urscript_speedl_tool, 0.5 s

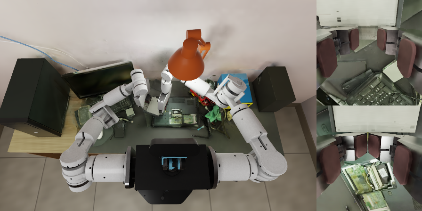R 26 1271 481, -2 100 -6, 40 7 92, 15. L -105 1266 523, 5 100 1, -39 3 -92, 42. Camera 1338, -1 93 38, 100 1 0

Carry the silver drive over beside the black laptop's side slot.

speedl(in_tool([0.054, -0.092, 0.011, 0.16, 0.08, 0.80]), a=5) # right
rq_move(218) # right
speedl(in_tool([-0.042, -0.015, -0.003, -0.05, 0.02, 0.80]), a=5) # left
rq_move(151) # left
